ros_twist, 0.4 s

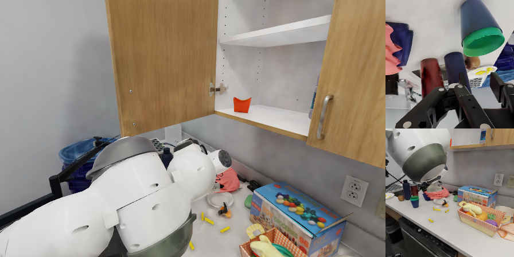R 529 412 173, -19 75 -63, -98 -9 19, 37. Camera 248 -382 700, 36 88 -30, 93 -37 0

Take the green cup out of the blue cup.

twist: {linear: {x: -0.015, y: 0.034, z: -0.028}, angular: {x: 0.01, y: 0.00, z: 0.03}}
gripper: {position: 0.036}
